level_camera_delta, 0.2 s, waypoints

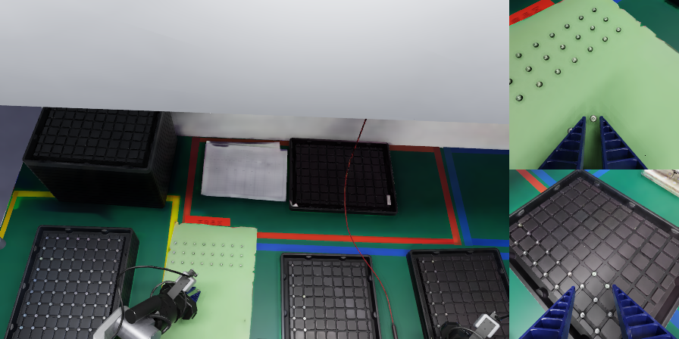R 604 1196 182, 48 71 51, 73 0 -69, 47. L -146 1286 307, 47 71 53, 75 0 -66, 18. Camera 1302, 2 87 50, 100 -2 0

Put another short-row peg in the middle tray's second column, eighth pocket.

R500500500500500500499 L500506500500500500494
